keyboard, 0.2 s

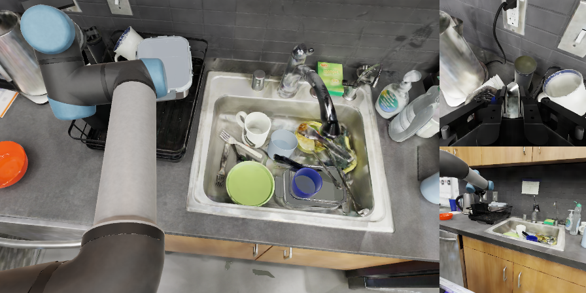R -371 529 569, -30 70 65, 91 0 42, 16. Camera 753, 0 89 45, 100 0 0

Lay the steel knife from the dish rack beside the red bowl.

> a19 r28 s8 k2 e1 x16
